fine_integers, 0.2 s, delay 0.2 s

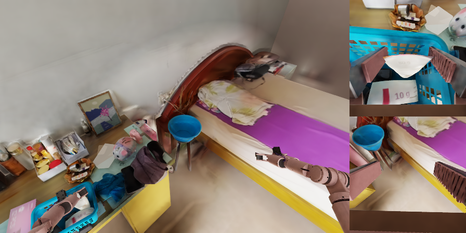R 577 -459 142, 73 0 -68, 0 -100 0, 81. L 385 449 128, 62 27 -74, 53 -84 14, 67. Base. Camera 58 -1 869, 75 1 -66, -1 -100 -1
57697,-45946,14244,-28793,56,-12512,8140,38454,44920,12789,-27271,-8624,-11066,6696,0,0,0

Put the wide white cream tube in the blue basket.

57703,-45945,14255,-28792,56,-12513,8140,38368,44876,11870,-27271,-8624,-11066,8104,0,0,-6
